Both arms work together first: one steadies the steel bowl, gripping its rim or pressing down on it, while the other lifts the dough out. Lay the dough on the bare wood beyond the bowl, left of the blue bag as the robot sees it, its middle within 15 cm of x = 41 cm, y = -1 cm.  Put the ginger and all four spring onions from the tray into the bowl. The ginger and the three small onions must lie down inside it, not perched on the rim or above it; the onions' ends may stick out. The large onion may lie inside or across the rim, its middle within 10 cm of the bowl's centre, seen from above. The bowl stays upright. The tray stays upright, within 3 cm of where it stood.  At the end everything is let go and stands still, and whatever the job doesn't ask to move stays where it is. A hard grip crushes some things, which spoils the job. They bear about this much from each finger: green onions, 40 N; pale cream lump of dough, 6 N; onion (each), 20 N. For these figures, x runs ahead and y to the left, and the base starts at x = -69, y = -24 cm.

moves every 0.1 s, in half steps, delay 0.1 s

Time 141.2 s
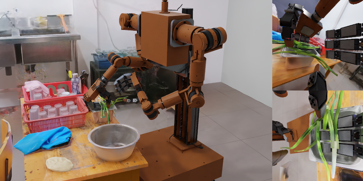C520 R455700725579561502549437440012e522649802 L477692754418555484444430543038e585656682 E500545

L498502503
hold
hold
L492504498
L487508495
L479510492
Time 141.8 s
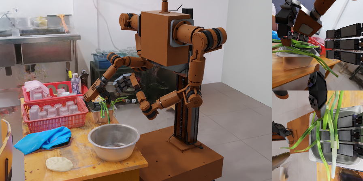C520 R455700725579561502549437440012e522649802 L476693755418555484444430544038e580655682 E500545

L473510491
L471512490
L473512491e461496480
L476510493e466496478
L477508491
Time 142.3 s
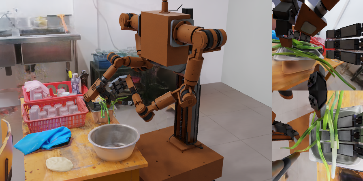C520 R455700725579561502549437440012e522649802 L468696752418555484444429543038e573654680 E500545

L487506495
L494502499
hold
hold
hold
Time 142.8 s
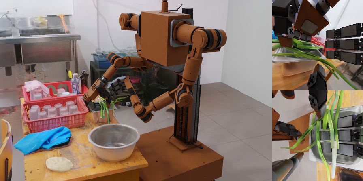C520 R455700725579561502549437440012e522649802 L467697752418555484444430544038e570654679 E500545

hold
L500500500501500498495
L500500500501500498495
L497500501500500500490
L497502501501500498489
L498500499501500498494
L500500500500500500491e498502487
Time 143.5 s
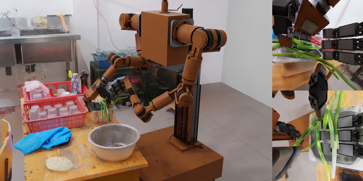C520 R455700725579561502549437440012e522649802 L467697752419556484443430544011e569653678 E500545

Le497502485
hold
hold
hold
hold
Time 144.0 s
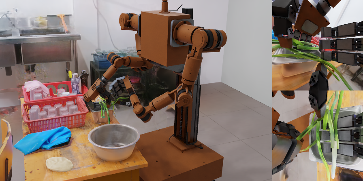C520 R455700725579561502549437440012e522649802 L466696752418556484444430543012e569654677 E500545

hold
hold
L500500500500500500495
L500500500500500500495
hold
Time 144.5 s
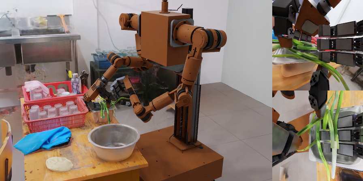C520 R455700725579561502549437440012e522649802 L466696752419556484443430543001e569654677 E500545

hold
hold
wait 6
L502502501500500500515
L504500500500500500515
L507498500500500500520
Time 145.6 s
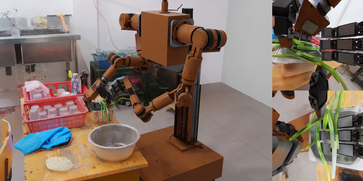C520 R455700725579561502549437440012e522649802 L466696752419556484443430543015e569654677 E500545

L507496500500500500518
L508498502499502497508
L507498500500502496500
L504498498507504488500
L504498498511508481500e475496479
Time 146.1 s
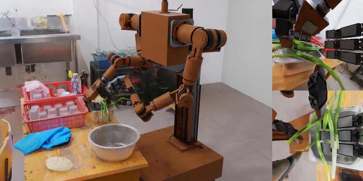C520 R455700725579561502549437440012e522649802 L468695752420559486442431543038e570654676 E500545

L503496495511512476500e467492474
L500496493513512473500
L503496495511510476500
L505494496511508481500
L507496495511508481500
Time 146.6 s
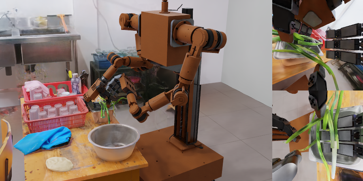C520 R455700725579561502549437440012e522649802 L470695751435576501431441543038e563652672 E500545

L509496496509510480500
L509496496508508482500
L509496496509506484500
L509496496507504488494
L506496497504504493494
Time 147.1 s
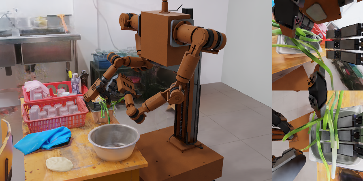C520 R455700725579561502549437440012e522649802 L473694750450586512425450544034e558650671 E500545

L504500498502502497496
L503502499
hold
L501502498e500502488
Le499500486
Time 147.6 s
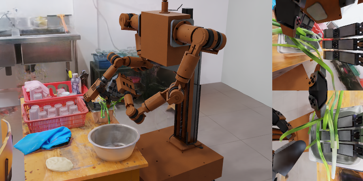C520 R455700725579561502549437440012e522649802 L474693749452587514424451543025e557649670 E500545

hold
hold
hold
hold
hold
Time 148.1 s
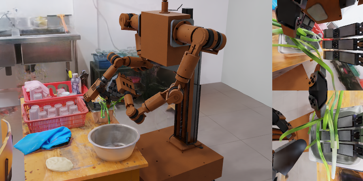C520 R455700725579561502549437440012e522649802 L474693749452587514424451543025e557649669 E500545

hold
hold
L502506501
L500512500
L500514500500500500508
